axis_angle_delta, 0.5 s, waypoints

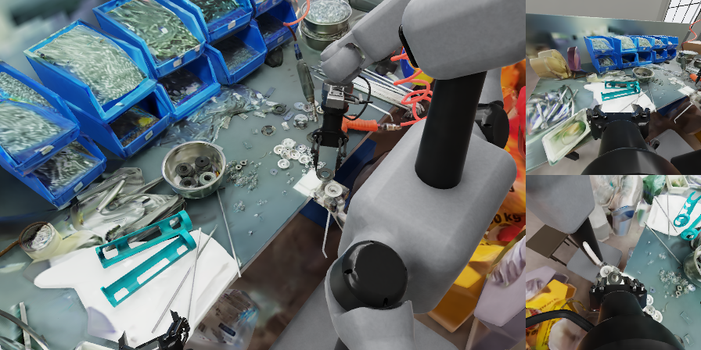R 276 -162 81, -21 36 -91, 88 47 -1, 46. L 300 426 176, 74 -36 -57, -42 -91 3, 88. Camera -71 542 1016, 39 -49 -78, -78 -62 0

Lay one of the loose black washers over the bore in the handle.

right position: -1.5 -0.5 -0.5; rotation: 0.91 0.04 -0.42 0.4; gripper: 3.0
